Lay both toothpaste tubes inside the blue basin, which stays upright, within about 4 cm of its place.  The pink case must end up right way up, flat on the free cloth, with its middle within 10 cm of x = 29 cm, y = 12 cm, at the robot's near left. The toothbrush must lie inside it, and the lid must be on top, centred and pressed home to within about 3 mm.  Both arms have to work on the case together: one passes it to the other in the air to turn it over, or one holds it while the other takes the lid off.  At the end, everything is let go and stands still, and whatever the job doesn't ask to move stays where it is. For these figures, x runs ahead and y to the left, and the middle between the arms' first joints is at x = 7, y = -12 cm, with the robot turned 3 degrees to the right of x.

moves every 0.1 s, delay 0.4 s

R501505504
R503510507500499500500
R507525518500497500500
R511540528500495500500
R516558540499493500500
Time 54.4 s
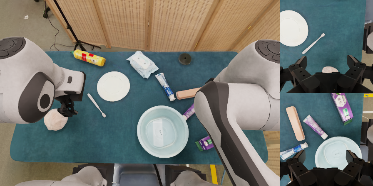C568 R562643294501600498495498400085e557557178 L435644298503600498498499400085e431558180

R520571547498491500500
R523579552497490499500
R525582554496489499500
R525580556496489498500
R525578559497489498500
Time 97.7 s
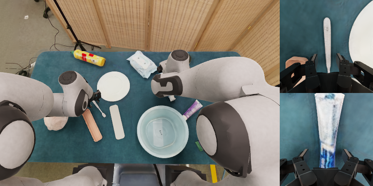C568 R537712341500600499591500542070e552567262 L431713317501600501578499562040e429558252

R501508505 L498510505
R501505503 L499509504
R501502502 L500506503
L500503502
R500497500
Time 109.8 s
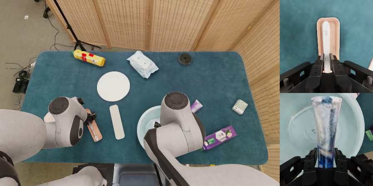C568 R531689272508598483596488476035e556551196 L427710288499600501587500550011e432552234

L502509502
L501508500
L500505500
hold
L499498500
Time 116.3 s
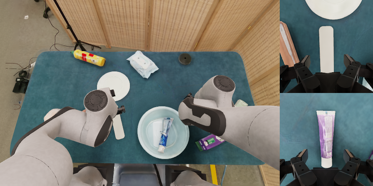C568 R568698305501600500566499425075e559551227 L463690295497599511596500527072e442551207

R500500497
R500501497
R500501497
R500500498
hold
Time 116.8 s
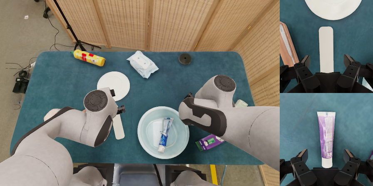C568 R568698305501600501566500425075e559551227 L463690295497599512596500527072e442551207

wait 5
R500503500499500500495 L500502500
R500505500499500500495 L500505500
R500513500499499500495 L500513500498500500500
R500521500 L500520500497500499500
R500530501 L500528500496500499500
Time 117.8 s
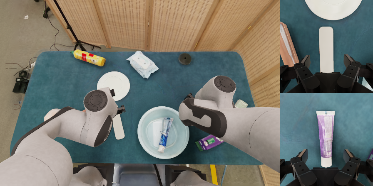C568 R568698305501600501566500425075e559551226 L463690295497599512596500527072e442551208

R501539503 L499534501495500499500
R501545504 L499537502494500500500
R501547505 L500538503494501500500
R501542506 L502538505494501499500
R501535507 L504537507495501498500
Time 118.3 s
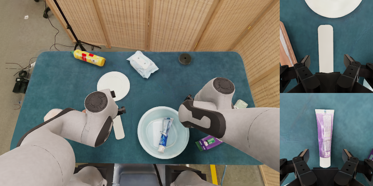C568 R568701303502600501567499426070e560552229 L463696295499599510596499528072e442551216

R501525509 L505536508495501498500
R501517511 L505535508495500498500
R500512511 L503528509495500498500
R500510510 L502522509496500498500
R500511509 L503513509
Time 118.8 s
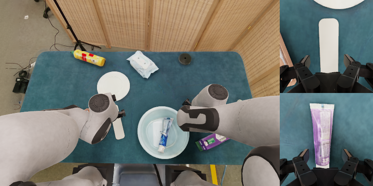C568 R568711302501600500567499426070e561555239 L462709293498600505596500527072e440553235

R500511509 L503505508
R500511507 L503500508
R500510505 L502498508
R500508502 L501497508
R500504501 L500497507
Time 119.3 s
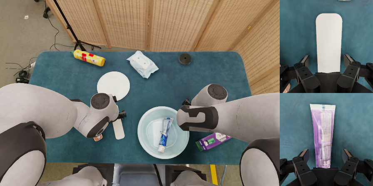C568 R568712303501600500567499426070e562556242 L463717293501600499596499529072e436557249

L500498506
R500497500 L499499504
R500496499 L498500502
R500496499
R500496498 L499500499
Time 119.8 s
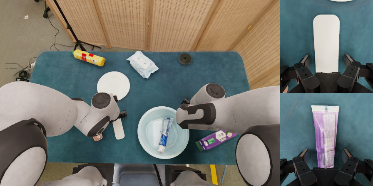C568 R568715305501600499567499426070e563558246 L464717295501600500596499528072e436557250

R500496498 L499500498
R500496498
R500496498
R500496498
R500496498
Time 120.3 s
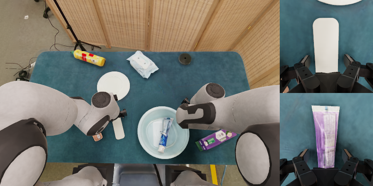C568 R568715305501600499567499426070e563558247 L463717295501600500596499528072e436557250

R500497498
R500498497
R500499497
R500500497
hold
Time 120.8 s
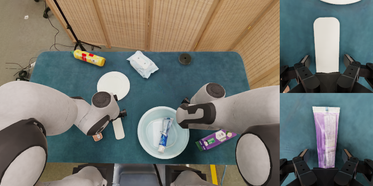C568 R568715305501600500567499426070e563558246 L463717295500600500596500527072e436557250

hold
hold
hold
hold
R500500501500499500476 L499500500500500500483
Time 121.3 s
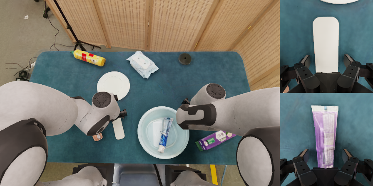C568 R568714304501600500567499426070e562557245 L463717295500600500596500527072e436557250

R500500501500499500476 L499500500500500500483
R500500501500499500477 L499500500500500500484
R500500501500500500492
L496497499e500498495
L495497500
L496497500
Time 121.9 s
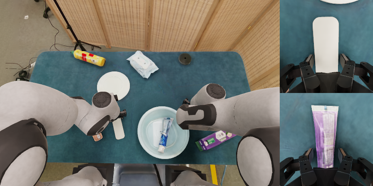C568 R568714304501600500567499426046e562557245 L464717295501600500596499527055e436557250

L496497500
L495497500
L495497500
L495497500
L496497500501501501487
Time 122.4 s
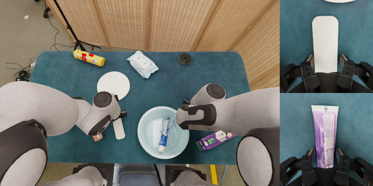C568 R568714304501600500567499426046e562557245 L464717295501600499596499529055e436557250

L496497500501501501487
L497497500501501501487
L497500498500501500494
L498501497500501500494
L498501498500500500494
hold
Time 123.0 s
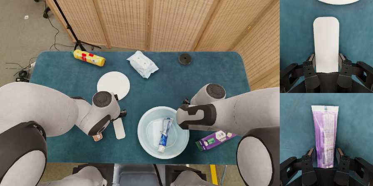C568 R568714305501600500567499426046e562557245 L464716296500600500596500528048e436557249

hold
hold
hold
R500501499500500500460 L502500501
R500501499500500500460 L502500501
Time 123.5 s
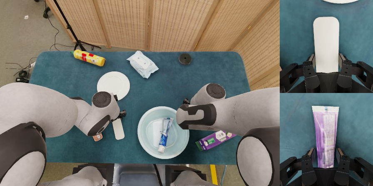C568 R568714305501600500567499426046e562557245 L463716295500600499596500528048e436557249

R500501499500500500460 L502500501
R500502499500500500464 L502500501
R500494499500500500464 L502495500
R500487499500500500464 L502491500
R503470501 L501479500
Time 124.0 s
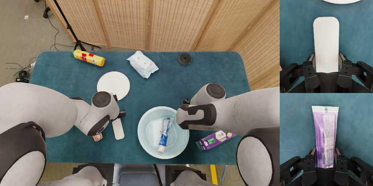C568 R568714305501600500567499426036e562557245 L463716295500600499596500528048e436556249

R506453504 L499468499
R510436508 L489461496500499501490
R514426511 L479457494500497503490
R509423506502499501490 L463464491500494504490
R503425500502497502490 L452473489500491503490
